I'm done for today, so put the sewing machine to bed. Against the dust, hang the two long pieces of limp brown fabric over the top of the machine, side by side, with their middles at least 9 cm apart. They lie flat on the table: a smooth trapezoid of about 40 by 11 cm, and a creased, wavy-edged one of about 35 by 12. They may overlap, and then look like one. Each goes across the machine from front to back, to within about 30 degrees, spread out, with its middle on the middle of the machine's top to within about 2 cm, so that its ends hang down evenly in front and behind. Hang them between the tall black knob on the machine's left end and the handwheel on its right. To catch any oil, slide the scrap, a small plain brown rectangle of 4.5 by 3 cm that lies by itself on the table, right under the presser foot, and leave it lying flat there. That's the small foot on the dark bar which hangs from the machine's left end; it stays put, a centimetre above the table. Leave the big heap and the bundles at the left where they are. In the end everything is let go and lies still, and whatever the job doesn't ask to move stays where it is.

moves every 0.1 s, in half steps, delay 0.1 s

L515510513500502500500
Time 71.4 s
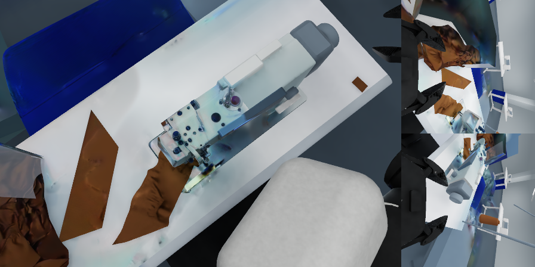C578 R602694358424556532539500592092e625678260 L404695209475557578595502530092e501678144

L529520528500506500500
L558538555503512500492
L578552572504514498492e554476483
L596562585505516497487e552466473
L603568583501520496490
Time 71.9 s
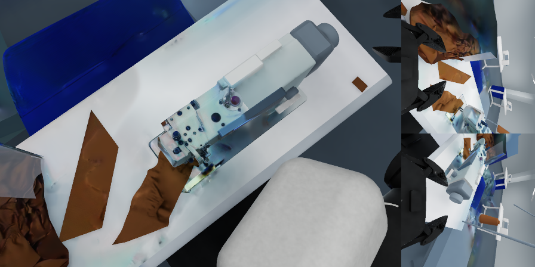C578 R602694358424556532539500592092e625678260 L415703221480555581597502523086e508676144

L605566587503520497488
L601562589504518498492
L601566589504518495489e499478473
L601566589504518495492e477480465
L607568584501522496488
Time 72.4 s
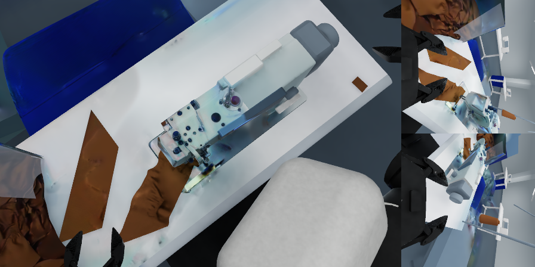C578 R602694358424556532539500592092e625678260 L437718242492553584600502509071e514672141

L606566585504520495491
L601562589505518497488
L601562589504518498492e449520504
L593556585504518498490e435520502
L589554574501520498493
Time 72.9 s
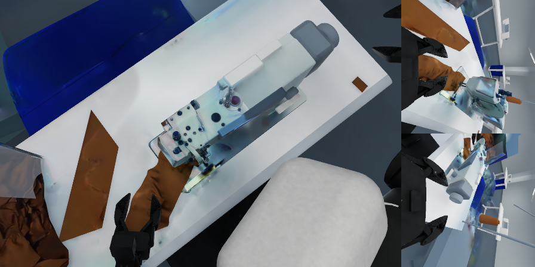C578 R602694358424556532539500592092e625678260 L461734263505551586600501494056e508674142

L565540556501514498493
L546524539501508498500e462514510
L520512520e467504498
L510506503
hold
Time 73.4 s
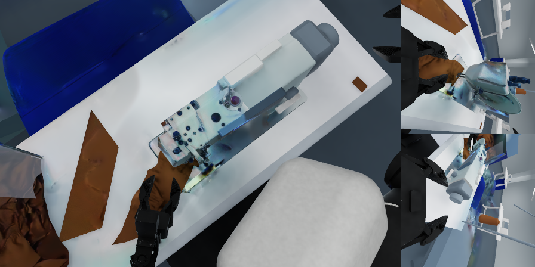C578 R602694358424556532539500592092e625678260 L472741273512550586599500486049e499678144

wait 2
L501516498
L504532495500502500500
L504536495e472502499
L501530496e467500495
L501522498
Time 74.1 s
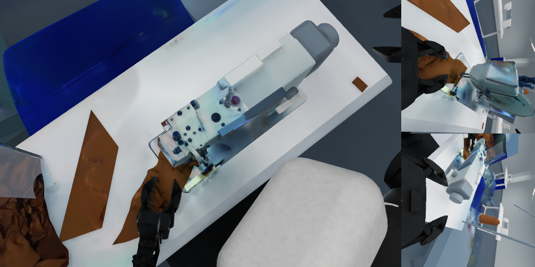C578 R602694358424556532539500592092e625678260 L473747272513550586599500486048e497678144

L503518500
L502508501
Le490500499
Le490500499
hold
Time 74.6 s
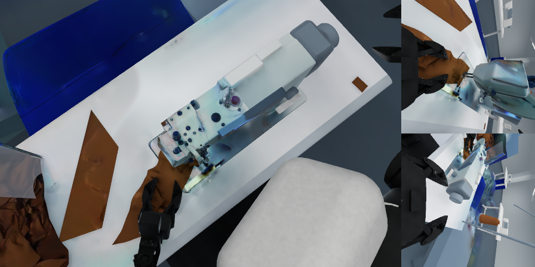C578 R602694358424556532539500592092e625678260 L473749272513550585599500485048e494678144

hold
hold
hold
hold
hold
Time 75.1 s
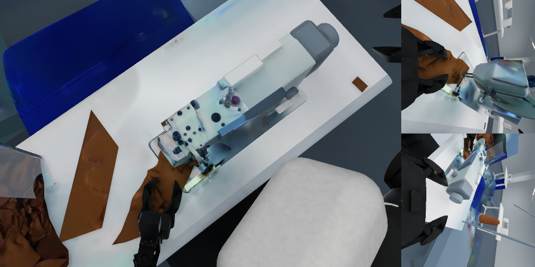C578 R602694358424556532539500592092e625678260 L473749272513550585599500485048e494678144

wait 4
L500504500
L500506500
L500504500
hold
hold
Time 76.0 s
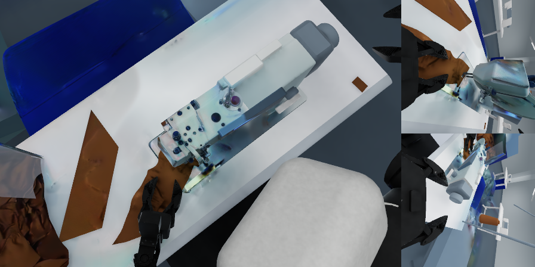C578 R602694358424556532539500592092e624678259 L473750272513550586599500485048e493678144

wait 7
R499512483498506496493 L519502493500508500500
R499522465497512495493 L537502487500516500500
R496544431492522488475e493498391 L562502477500524500500
R494560408492530482478e486486356 L576502473500530500500
R467572390489530482470 L583502476498532499500
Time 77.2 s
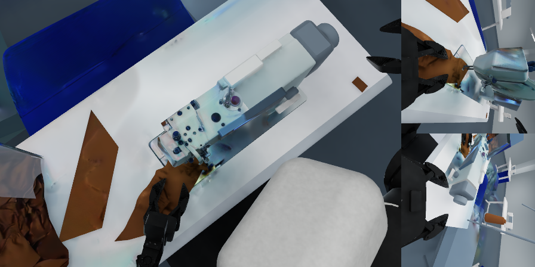C578 R602700350432562540550500586078e623677246 L481750270523550584596500473048e491677143

R447576396487532484480 L582502484498532499500
R424572411489530488479e532404364 L587502500500526500500
R413574407485526490486e558384395 L589502513500518500500
R415574409484522491484 L592502528498512499500
R414566416485518493489 L590502540498508499500
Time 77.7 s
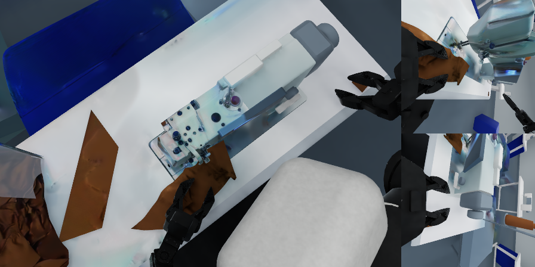C578 R588718330454572551574499568045e623664215 L502750270540550577589500454048e489678144

R434544441491514495490e510468477 L586502547500506500500
R450528460494508500495e509478489 L586502547500506500500
R477514478 L583502547498506499500
R491506489 L582502546498508499500
Re526484512 L562502535
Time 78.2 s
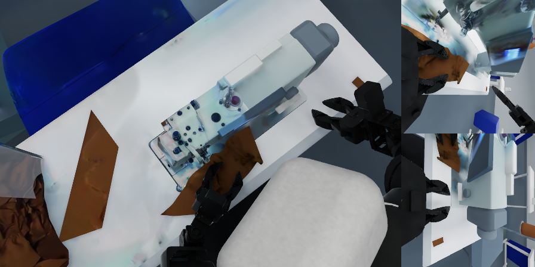C578 R577726320461577551580500560035e626656209 L522749282544550575586500449048e496683153

Re534480516 L544502525e489512525
R503502497 L522502511e481508513
L510502501
L503502497
hold
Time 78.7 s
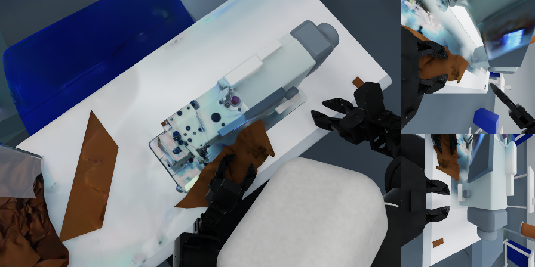C578 R577726319461577551580500560035e629654211 L530750286545550574585500448048e496686158

hold
hold
hold
hold
hold
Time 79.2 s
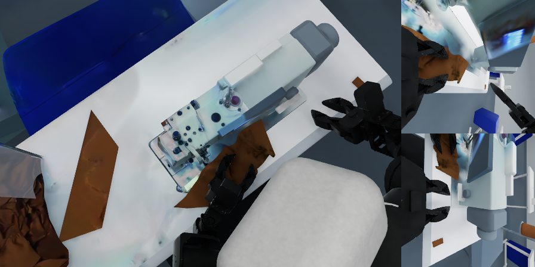C578 R577726319461577551580500560035e629654211 L530750286545550574585500448048e496686157

hold
L497480497
L497460497
Re525484514 L473430485502504501500
Re534478519 L450412473502506501500e456482459
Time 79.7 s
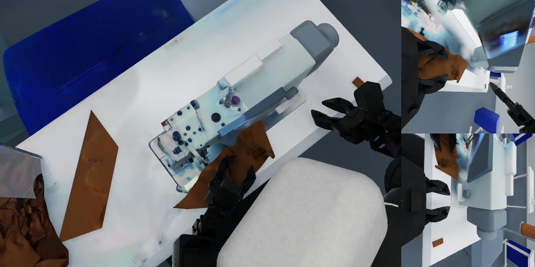C578 R577726320461576551580500560035e629654211 L529746284546551572585499447048e494684155

R485512487497506497500 L413424454500506503500e439472448
R460518479495512496500 L399440440499508504500
R412528461494520498500e472542508 L384456432498508506500
R385538449491528498500e448562505 L386456434498508506500
R367544434487526502500 L379462439495510509500
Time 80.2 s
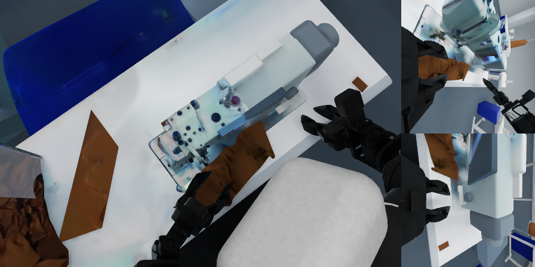C578 R569732315473580553587497549035e627658213 L508732269551554567580498440048e480676143

R369540441490526502500 L378466443494512510500
R406532453492518501500 L369476454491516516500
R430522461490510502500e483528523 L366484459489522522500e421470506
R470510482496506499500e509514523 L360492467486526525492
R489506491 L360494473486526525492
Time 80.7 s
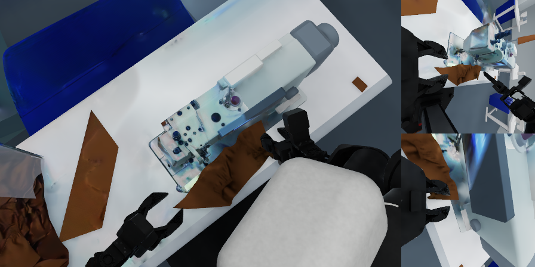C578 R547739304482584552594500533035e614670214 L478728254554567551569500428048e462666139

R502504494 L359496474486524525491
R504504493 L363498472486526525494
R504502493e541496529 L364502471485526524493
R504502493e548496539 L366508469485526524495
R504504495 L371522466487524521500
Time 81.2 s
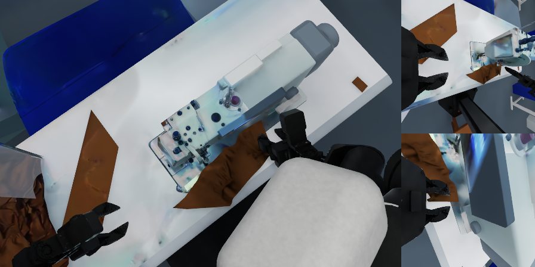C578 R546739304482584552594500533035e617670218 L445729245548583528550500414037e442657147

R501502496 L377536463491520516500
Re535496533 L393544462494516513500e484510534
Re545494543 L406546465497514510500e490516536
R501502496 L437536478499510507500
R498500499 L456524486499506504500
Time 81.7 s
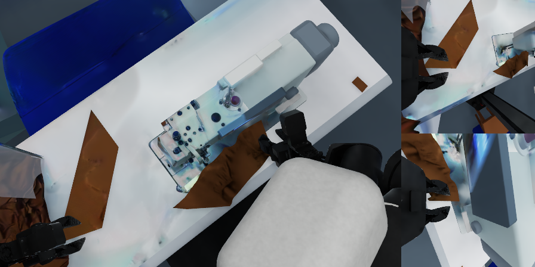C578 R546740304482584551594499534035e623670223 L417738235539591515536500407035e435656155

Re525496529 L484510500
Re526496528 L498502506
L505498507
L506498505
L506498505
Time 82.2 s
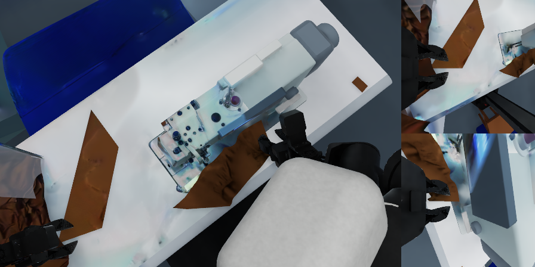C578 R546740304482584551594499534035e625670226 L413741234538591513534499406035e434657158

L503498505
L503498503
hold
hold
hold
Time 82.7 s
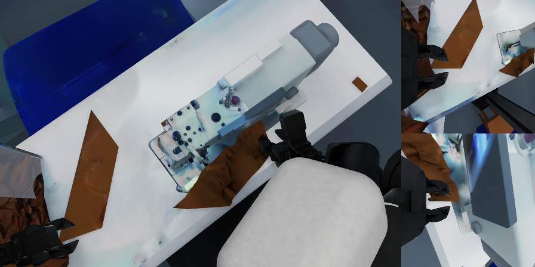C578 R546740304482584551594499533035e626670227 L414740234539591514533500406035e434657158

hold
R500518497
R500534494
R501544493500502500500
R501544493e513500522
R502534494e515500529
R501524496
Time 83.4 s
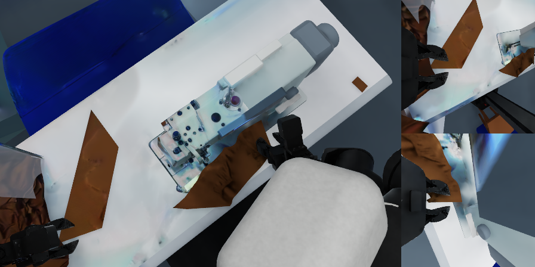C578 R546748303482584552595500532035e627670228 L414740234539591514533500406035e434657157

R498510499500500500465
R498504499500500500465
R506504500500500497473
R504506495500498497491
R504504495498500499492
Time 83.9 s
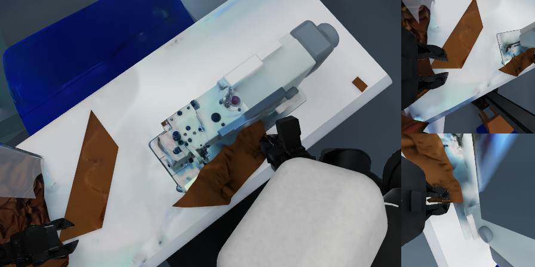C578 R545749303482584552595501532009e628670230 L414740234539591514533500406035e434657157

R503504497498500499492
R503504497
R503504497
R503504497
R503504497
R503502497
R503502497
R503502497
R503502497
R503502497
R503502497
R503502497
R503502497
R503502497
R513484500500490500492
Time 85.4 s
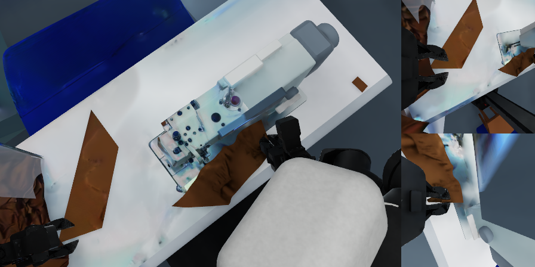C578 R545749303482584552595500532009e629669231 L414740234539591514533500406035e434657157

R523464504500478500492
R541422517501460498492
R550386527504448501492
R558368537507440501492
R561370534506438500492
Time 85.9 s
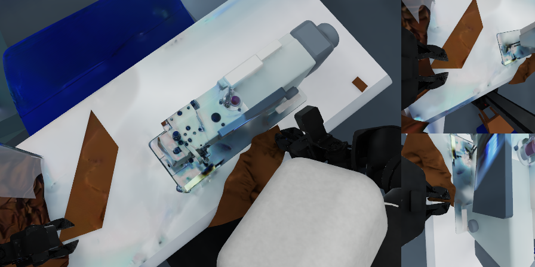C578 R554735303467585542580502560009e645653241 L414740234539591514533500406035e434657157

R556370540506438500492
R554372541505438497492
R550368543505438497492
R551368549508438497492
R543374548510440498492
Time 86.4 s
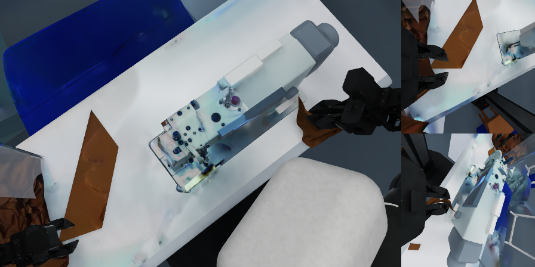C578 R565705309448584517537504593009e657620249 L414740234539591514533500406035e434657157

R537382542510444498492
R524392534508456499492
R513398527510466501492
R504400520511466502492
R500400518510466503492
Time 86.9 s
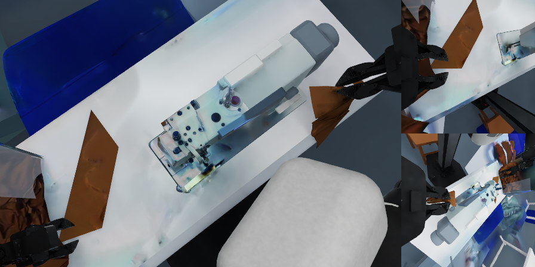C578 R572677316444583498496500600008e657610250 L414740234539591514533500406035e434657157

R497422516509474502492
R497442513507482501492
R495468503504488501492
R494486500503494503492
R495498496
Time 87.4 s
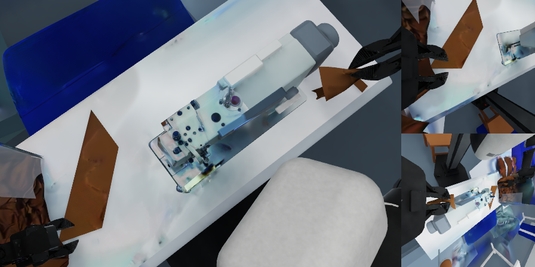C578 R573663319444583492480496598008e657610254 L414740234539591514533500406035e434657157

R495500496
R495498496
R497498497
R497500497
hold
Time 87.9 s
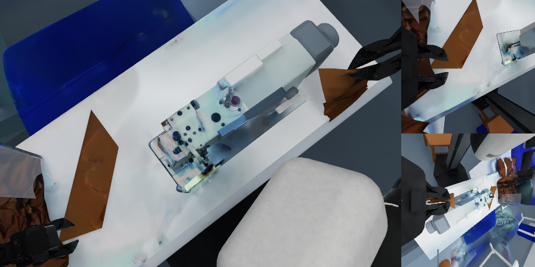C578 R573662318444582492480496598008e657610254 L414740234539591514533500406035e434657157

hold
hold
hold
hold
hold
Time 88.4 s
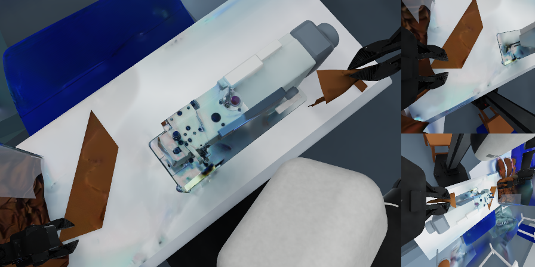C578 R572662318444582492479496598008e657610254 L414740234539591514533500406035e434657157

hold
hold
hold
hold
hold
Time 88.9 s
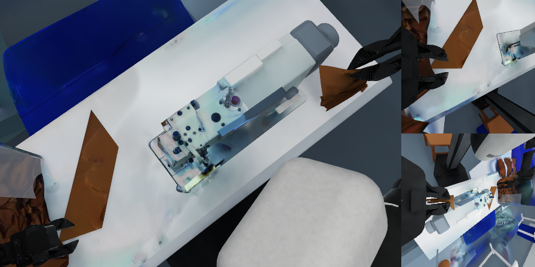C578 R572662318444582492479495598008e657610254 L414740234539591514533500406035e434657157

hold
hold
hold
hold
hold
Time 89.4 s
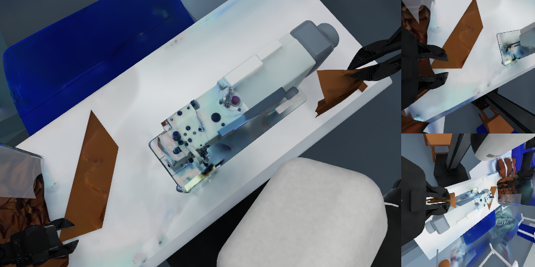C578 R572662318444582492479495598009e657610254 L414740234539591514533500406035e434657157

hold
hold
hold
hold
hold
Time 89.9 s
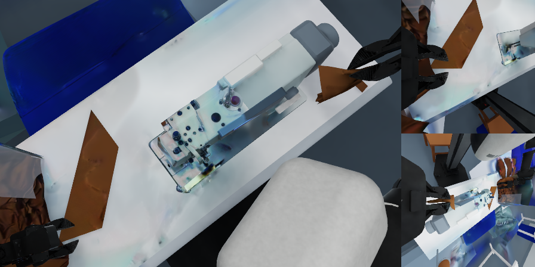C578 R572662318444582492479495598009e657610254 L414740234539591514533500406035e434657157

hold
hold
hold
hold
hold
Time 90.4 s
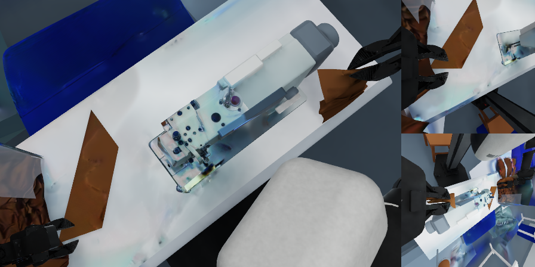C578 R572662318444582492479495598009e657610254 L414740234539591514533500406035e434657157

hold
hold
hold
hold
hold
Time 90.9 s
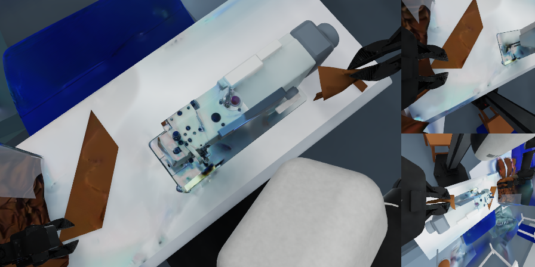C578 R572662318444582492479495598009e657610254 L414740234539591514533500406035e434657157

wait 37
R486500517504502501492
R474502533507502504492
R450504562511502509492
R435508589514506512492
R424516598517506514492
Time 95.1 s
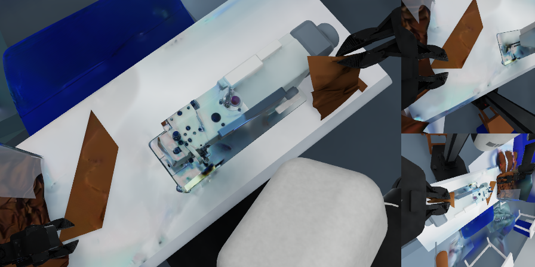C578 R565663328440580499482487598009e657611263 L414740234539591514533500406035e434657157

R423520600518504516492
R424534598515502513492
R425546597512500510492
R430560591511500509492
R435570589511500509492
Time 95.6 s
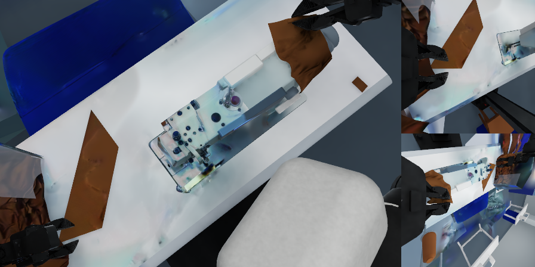C578 R545670354431571513487470595009e651615286 L414740234539591514533500406035e434657157

R446578575502500504492
R457582563493502499492
R463576553490502499492
R468574544489500498492
R486568525488500495492
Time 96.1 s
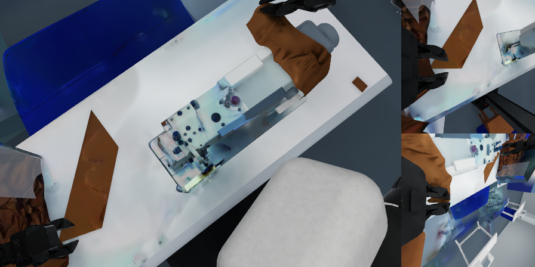C578 R532687371429569513488470595009e639617305 L414740234539591514533500406035e434657157

R498558509490500494492
R505552497490502494492
R505552491490500494492
R506548490490500494492
R506542492491500495492
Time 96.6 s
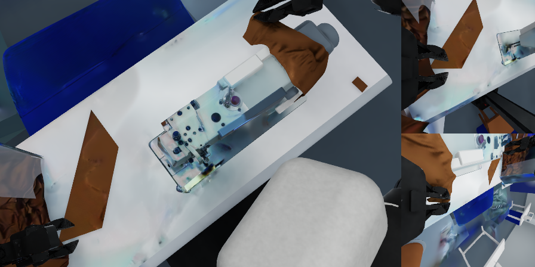C578 R531700373432573507487478597009e632619312 L414740234539591514533500406035e434657157

R504524495494500498492
R503512497
hold
hold
hold
